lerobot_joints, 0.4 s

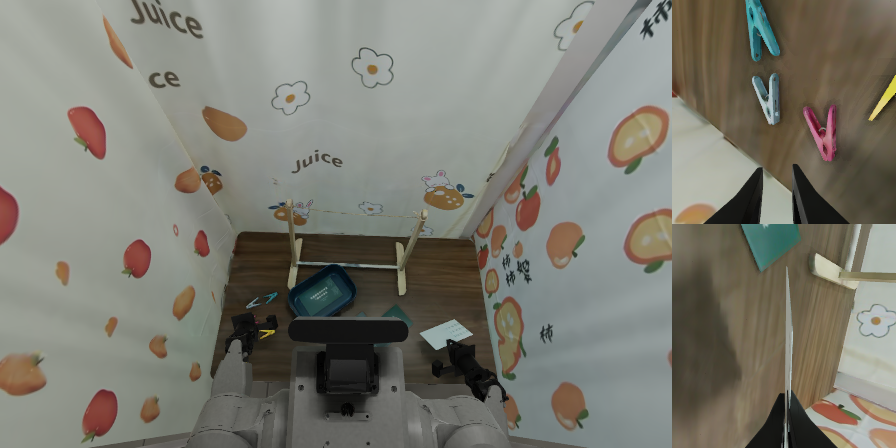R joints 53 0 -30 135 66 34 38, 244 -345 132, 73 22 -65, 64 14 76, 2. L joints -40 15 9 -133 -74 19 58, 317 336 93, 56 15 -82, -79 -22 -58, 18. Camera 45 13 1304, 47 2 -88, 2 -100 -1
{"right_j1.pos": 53.2, "right_j2.pos": -0.5, "right_j3.pos": -29.7, "right_j4.pos": 135.3, "right_j5.pos": 66.2, "right_j6.pos": 34.3, "right_j7.pos": 37.8, "right_grip.pos": 2, "left_j1.pos": -40.1, "left_j2.pos": 14.7, "left_j3.pos": 9.0, "left_j4.pos": -132.9, "left_j5.pos": -74.2, "left_j6.pos": 18.6, "left_j7.pos": 58.0, "left_grip.pos": 20}

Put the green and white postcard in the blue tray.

{"right_j1.pos": 46.9, "right_j2.pos": -2.2, "right_j3.pos": -22.9, "right_j4.pos": 133.9, "right_j5.pos": 66.9, "right_j6.pos": 29.5, "right_j7.pos": 40.9, "right_grip.pos": 0, "left_j1.pos": -40.1, "left_j2.pos": 14.7, "left_j3.pos": 9.0, "left_j4.pos": -132.9, "left_j5.pos": -74.2, "left_j6.pos": 18.6, "left_j7.pos": 58.0, "left_grip.pos": 21}
